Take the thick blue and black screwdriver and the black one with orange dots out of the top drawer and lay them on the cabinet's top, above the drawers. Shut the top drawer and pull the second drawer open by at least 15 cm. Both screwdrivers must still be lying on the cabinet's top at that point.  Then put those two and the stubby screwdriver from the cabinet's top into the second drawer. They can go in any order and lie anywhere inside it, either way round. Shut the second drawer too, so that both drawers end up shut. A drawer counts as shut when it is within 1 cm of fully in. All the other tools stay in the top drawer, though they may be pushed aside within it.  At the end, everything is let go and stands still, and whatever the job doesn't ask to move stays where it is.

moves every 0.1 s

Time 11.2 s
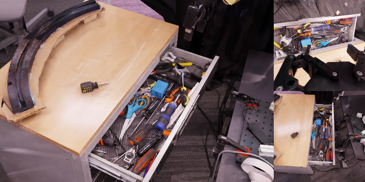C546 R538659458482597481447475419084e653566417

R498510498500507499465
R495519496500513497465
R491536492501525495467
R487548490501533494478
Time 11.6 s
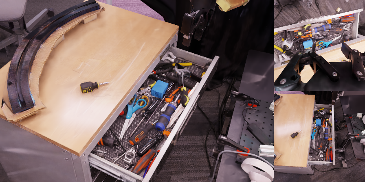C546 R537664457483597484436477427057e650565417

R485557488501539493487
R485561489501542492500
R485561490501543492500
R484561490501544492500
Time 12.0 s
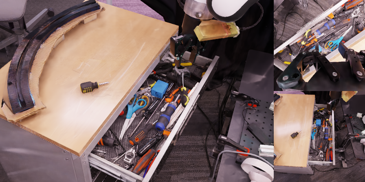C546 R533682453486599492411484458049e639563417

R483560490500544492500
R483561490500544492500
R482561491500544492500
R482562492501543492500
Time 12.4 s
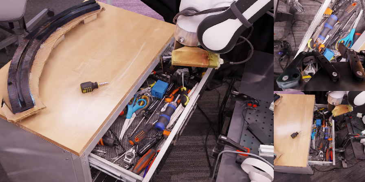C546 R530699449492600498400492500049e622562422

R480558492501540493500
R479555491500538493500
R480545493499532495500
R481536495499526496500
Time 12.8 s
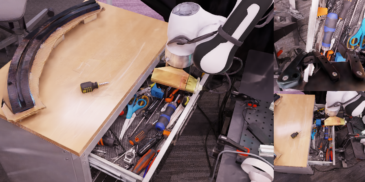C546 R527714446499600501406499535049e606565430

R485522498499517498500
R488511501500510499500
R491504504500505500500
R493500505501503500500
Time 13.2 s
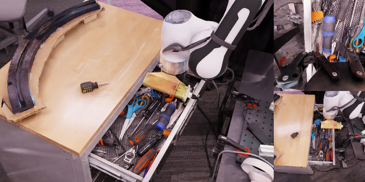C546 R525719445501600499410501544049e600567435

R495499505
R496499504
R497500503
R498500502
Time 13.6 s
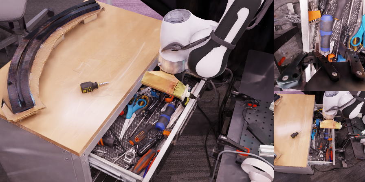C546 R524719446500600500411500545049e600567435

R500501501
hold
hold
hold
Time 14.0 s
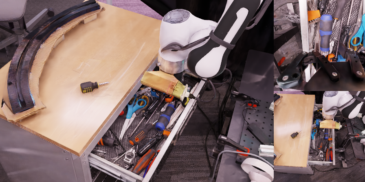C546 R524719446500600500411500545049e599567435

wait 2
R500512498
R500525498
R499536497
R497542496
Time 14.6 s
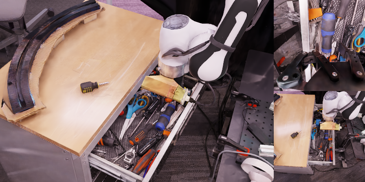C546 R525724446502600502411501545049e595569438

R496538496
R495531496
R494524497
R493519498
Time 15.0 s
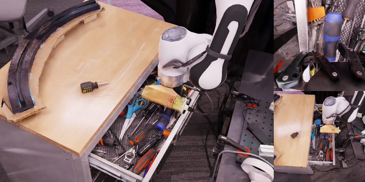C546 R525734446503600501411502545049e587574441

R494512498
R494507497
R495503497499500503460
R496502497500500503460
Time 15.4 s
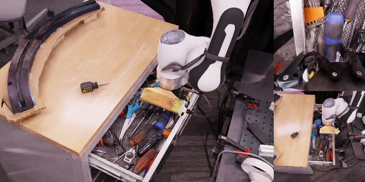C546 R524736446502600501411502545042e585576442

R497501498500500503460
R500502497499500502463
R501502496499500501464
R502501497499500501464
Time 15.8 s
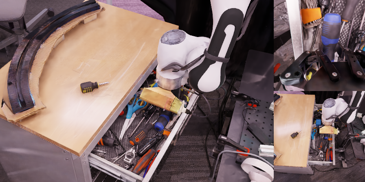C546 R523736446501600501411501545036e585576442

R502489497
R502477497
R503460497
R503443500
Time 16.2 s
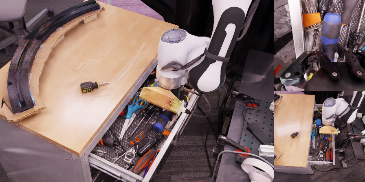C546 R522733444500600499411500546036e587574441

R505440505
R507443507
R510459506502498499490
R511473504
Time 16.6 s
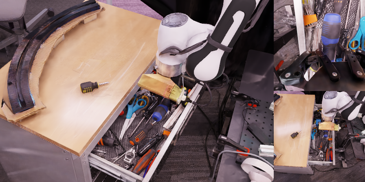C546 R521721445498600500411498546036e596569436

R511484503
R510490503
R508491503
R506490503
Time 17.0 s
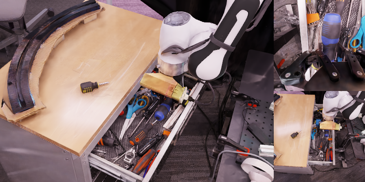C546 R523720445499600500411499546036e599568435

R504490503
R503491502
R502494501
R501498500
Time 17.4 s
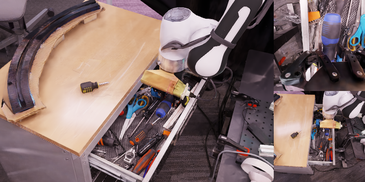C546 R524717446500600500411500545036e601566434

hold
R500502500
R499502500
R499502500
R498502500
R498502500
R498502500
R498502500
R498502500
R495488505
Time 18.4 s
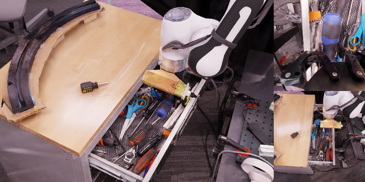C546 R524717446500600500411500545036e602566433

R492474510
R484451520
R478430529
R466426542
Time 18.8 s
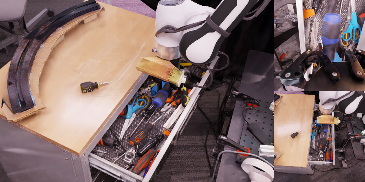C546 R519706451500600499411501545036e606565432

R458430551
R448452560501501500490
R441474565
R440495564
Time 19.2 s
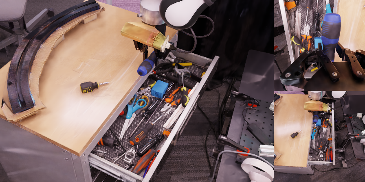C546 R507688468498600501412497547036e606565434

R439510562499501497490
R450526549499500497490
R460535537500500497490
R474540522500499497490
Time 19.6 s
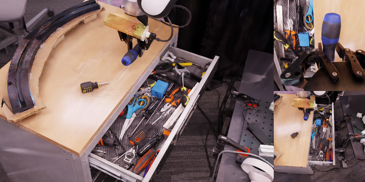C546 R495694482499600499412499548036e594571445

R484540512
R488533507
R490528506503499500490
R491517506504499501490
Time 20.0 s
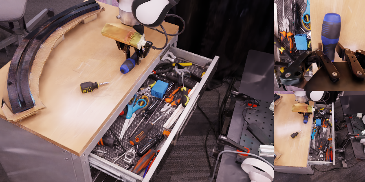C546 R494704483501600497412502547036e588576449

R491509506504500501490
R492504506504500501490
R492501506503500501490
R493501506503500501490
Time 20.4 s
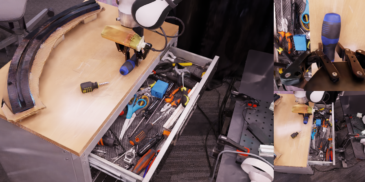C546 R493705483501600497412502547036e587577450

R493502506503500501490
R494502504503501500490
R496503502
R497502501
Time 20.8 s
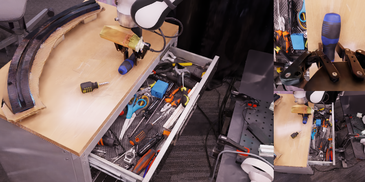C546 R492705484501600500411501547036e587577450

hold
hold
hold
hold
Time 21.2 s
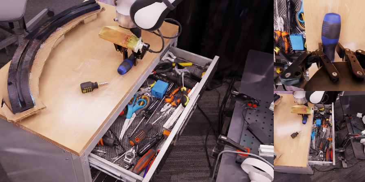C546 R491706485501600500412501547036e586577450

hold
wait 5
R501499499500500500514
R501499499500500500510
R501499499500500500510
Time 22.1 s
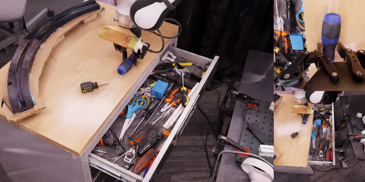C546 R491706485501600500412501547042e586577450

hold
R501484499
R501470498
R506455480500502500500
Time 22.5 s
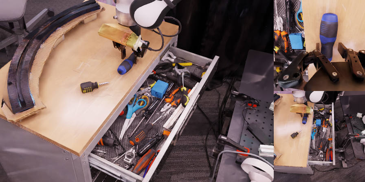C546 R490702485500600501412499547046e587576448

R512445460499505499500
R518458433498508499500
R525475413498511499500
R531492403498512499500
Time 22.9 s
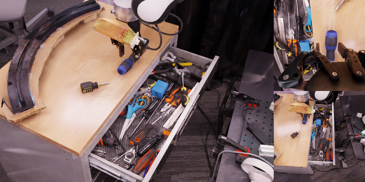C546 R490690468499600502416499554046e594571440

R534502402498513498500
R533508406498514499500
R530510410499515501500
R525530424499513501500
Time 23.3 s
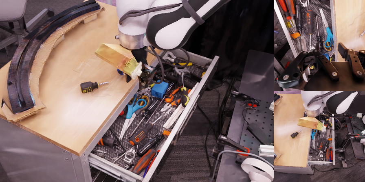C546 R496693439502600502423500564046e598567432

R521548435498511501500
R514565461498508501500
R507575482499505501500
R501569496
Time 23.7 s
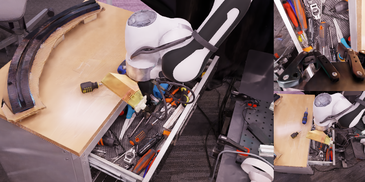C546 R500708425500600501428499569046e593569430

R498559502
R496538502
R495520501
R494507499
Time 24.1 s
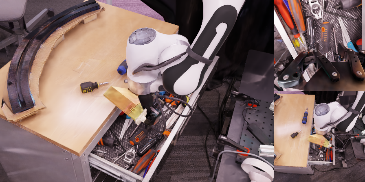C546 R501720426501600500429501570046e585574433

R494501499
R495501499
R497502500
R499503501
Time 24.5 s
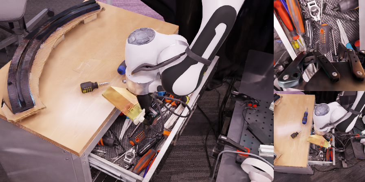C546 R500719425500600501429500570046e585574433

R500503501
R500503500
hold
hold
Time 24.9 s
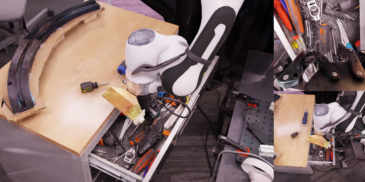C546 R500720426500600500429500570046e584575433

hold
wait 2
R501512499500497500500
R502525498500495500500
R502536498500495499500
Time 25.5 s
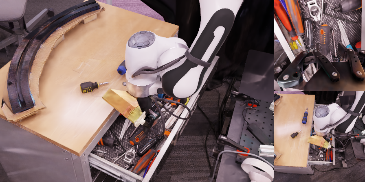C546 R500723425500600501427499568046e582576433

R502543498499496499500
R500538499
R498530500
R497522500
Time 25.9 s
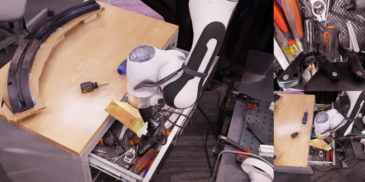C546 R501734425501600500425501566046e575582435

R497517500
R497510500
R498505500
R498502500500500500460
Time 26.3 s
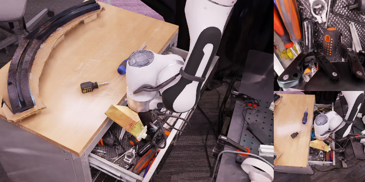C546 R500738425501600500425501566045e573584435

R499500501500500500460
R499500501500500500460
R500500501500500500466
R500501501500500500472
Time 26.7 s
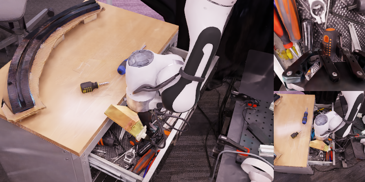C546 R500738425501600500425501566028e573584435

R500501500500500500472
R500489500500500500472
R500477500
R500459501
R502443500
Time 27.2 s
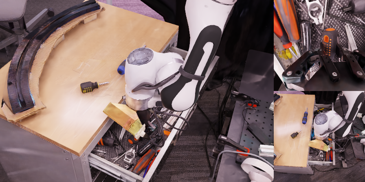C546 R498734425499600500425500567028e574582434

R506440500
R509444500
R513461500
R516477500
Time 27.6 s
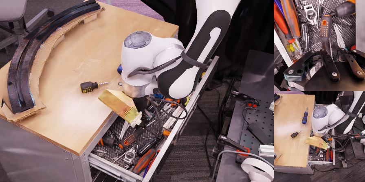C546 R496721425498600501426498567016e582576433

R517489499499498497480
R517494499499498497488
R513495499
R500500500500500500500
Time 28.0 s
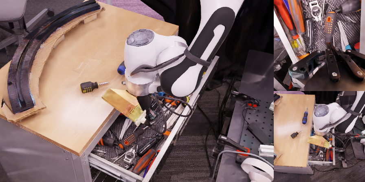C546 R499720425500600500425500566000e584575433

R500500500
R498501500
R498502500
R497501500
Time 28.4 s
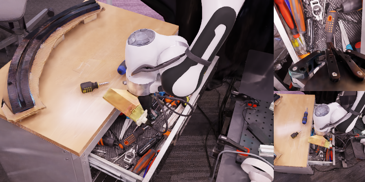C546 R500720425501600500425500566000e584574432

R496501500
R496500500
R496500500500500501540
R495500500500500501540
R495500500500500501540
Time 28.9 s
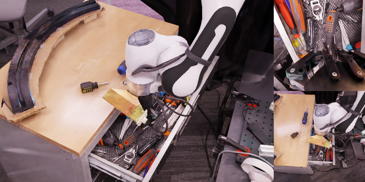C546 R500720425501600500425500566016e584574432

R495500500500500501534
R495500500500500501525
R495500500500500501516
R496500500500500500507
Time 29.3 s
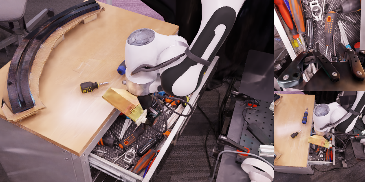C546 R499720425500600500425500566046e584574432

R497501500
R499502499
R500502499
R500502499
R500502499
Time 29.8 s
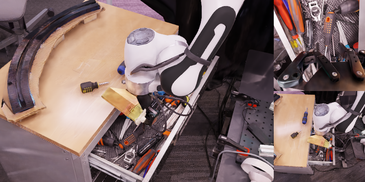C546 R499720425500600501425499566046e584574432

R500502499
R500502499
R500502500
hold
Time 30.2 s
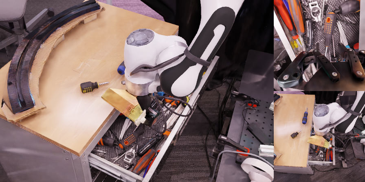C546 R499720425500600500425500566046e584575432

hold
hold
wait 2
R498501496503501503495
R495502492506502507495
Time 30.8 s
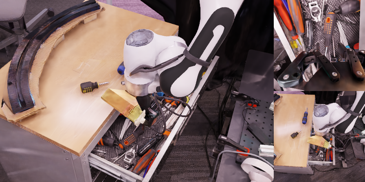C546 R498720425500600501425499566043e583575432

R490503486510503512500
R488505481512504516500
R491506481510504515500
R495506483508503513500
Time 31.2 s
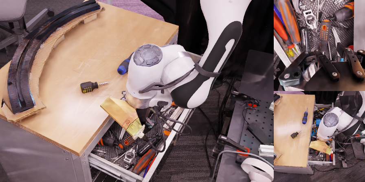C546 R494721421489598515428482567041e582576425

R498504489504502509500e502501469
R499501494501501506500
R501500496499501504500
R502500498498502503500
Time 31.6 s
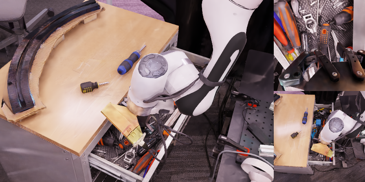C546 R493722420485597519429476566041e582576418

R502501499498502503500
R503501497497501503500
R504502496498501502500
R504501497
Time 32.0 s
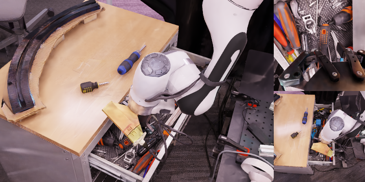C546 R493722419483597518431476568041e582576418

R503500498
hold
R500498500
R499498501
R499498501
R498509503
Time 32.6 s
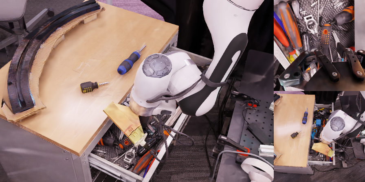C546 R494723419483597517431476568041e582576418

R496520505
R494529507
R493537507
R492535505e474524480
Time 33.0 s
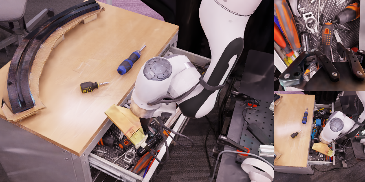C546 R494728421483597517431476568041e579579417

R489531504e477523478
R488525501
R488522500
R489516501
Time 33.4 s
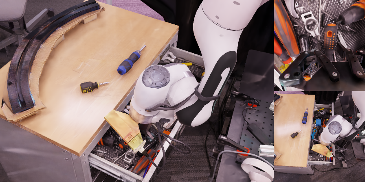C546 R493734421483597517432476569041e574583413

R490512502e490512491
R492509502500498500460e493510490
R493507501500498499460
R494507500500497499462
